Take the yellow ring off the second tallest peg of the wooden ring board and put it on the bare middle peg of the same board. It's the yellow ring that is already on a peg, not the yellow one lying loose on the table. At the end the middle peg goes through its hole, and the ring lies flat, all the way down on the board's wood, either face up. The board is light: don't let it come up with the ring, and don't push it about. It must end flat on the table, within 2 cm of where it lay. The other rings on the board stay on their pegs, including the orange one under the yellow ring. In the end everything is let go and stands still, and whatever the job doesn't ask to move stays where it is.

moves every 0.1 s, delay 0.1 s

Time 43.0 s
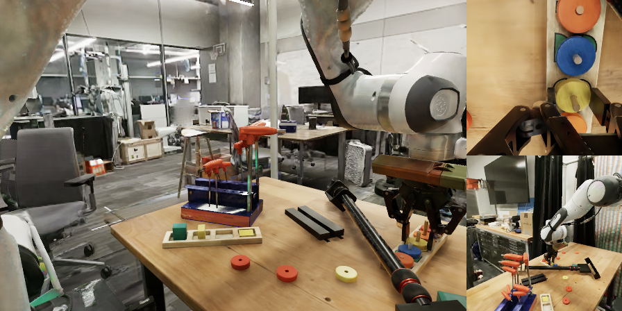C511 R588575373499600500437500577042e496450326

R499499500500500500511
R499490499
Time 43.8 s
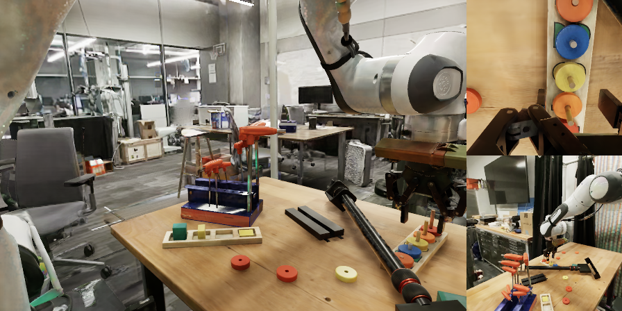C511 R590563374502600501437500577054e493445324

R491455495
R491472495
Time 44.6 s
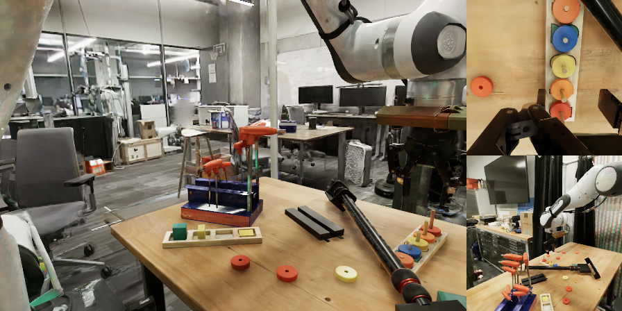C511 R589553374500600501437500578054e489442323

R497494498
R499495499
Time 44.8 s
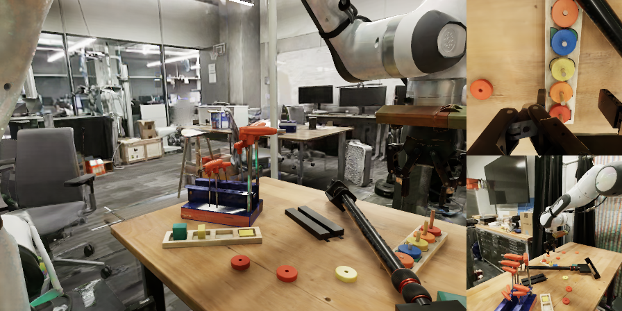C511 R588553373500600500437500577054e489441323

R499497499
hold
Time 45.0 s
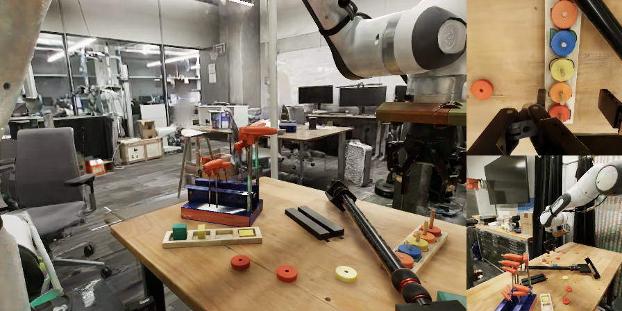C511 R588552373499600500437500577054e489441322

hold
hold
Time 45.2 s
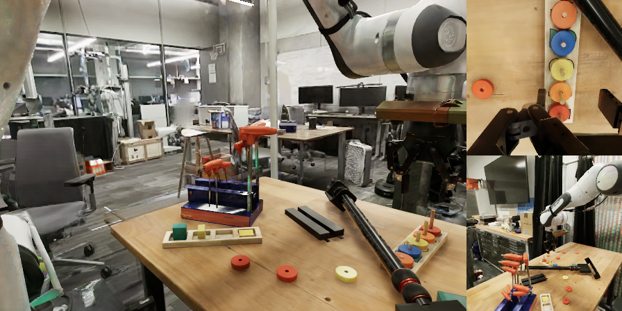C511 R588551373499600500437500577054e488441322

hold
hold
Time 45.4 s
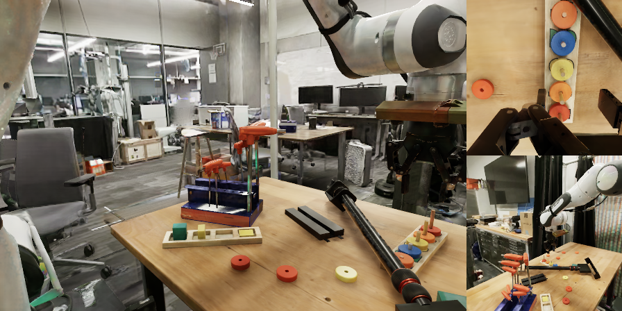C511 R588551373499600500437500577054e488441322

hold
hold
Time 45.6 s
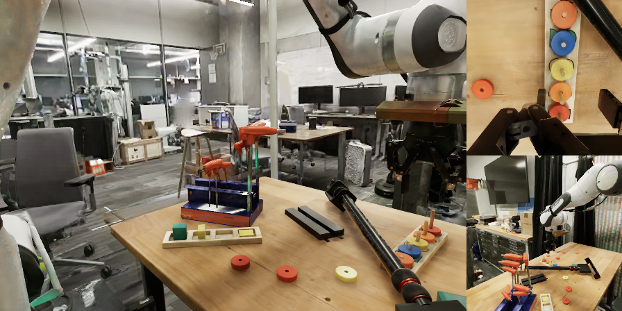C511 R588551373499600500437500577054e488441322

hold
hold
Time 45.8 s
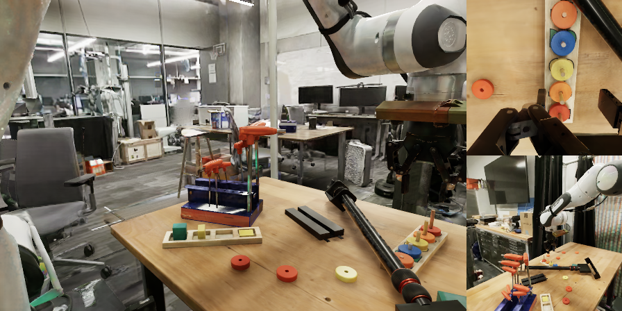C511 R588551373499600500437500577054e488441322

hold
hold
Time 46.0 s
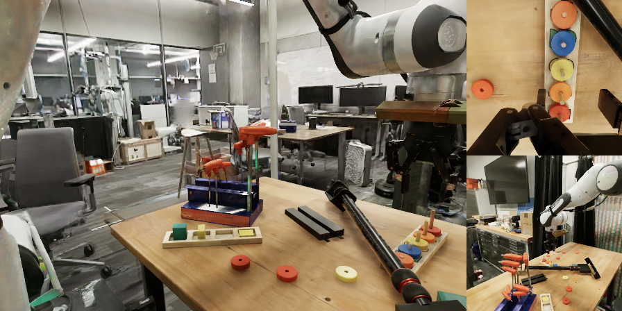C511 R588552373499600500437500577054e488441322

hold
hold
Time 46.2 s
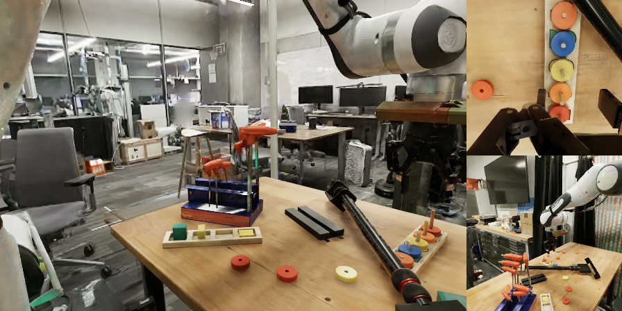C511 R587552373499600500437500577054e488441322

hold
hold
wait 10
done
